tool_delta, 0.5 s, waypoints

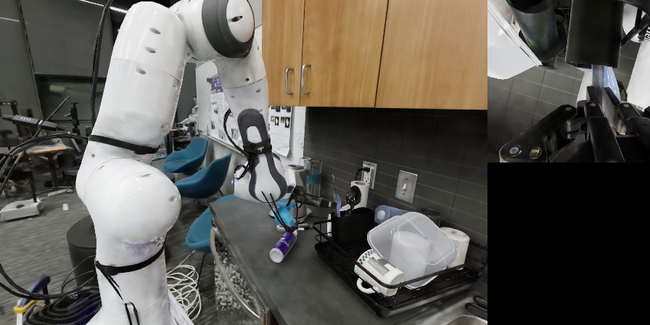R 295 331 736, 96 26 9, -16 26 95, 13. Camera 519, 0 24 97, 100 1 0

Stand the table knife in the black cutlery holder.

R505498501502498498487
